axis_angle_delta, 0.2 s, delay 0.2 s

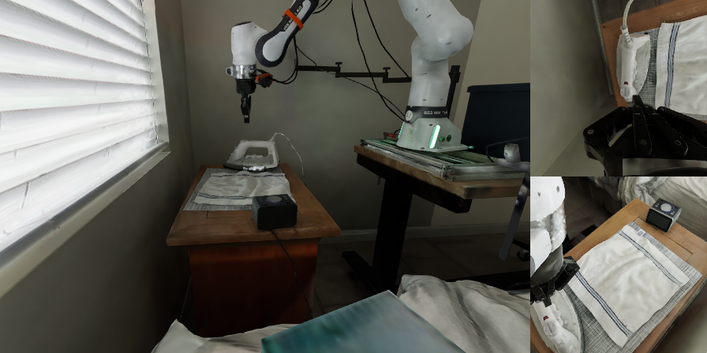R 583 -273 220, -5 -25 -97, 22 94 -25, 0. Camera 684 797 315, -16 -94 -30, -99 16 1

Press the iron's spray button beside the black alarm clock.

position: 1.8 -2.8 -2.3; rotation: -0.18 0.14 -0.97 2.9
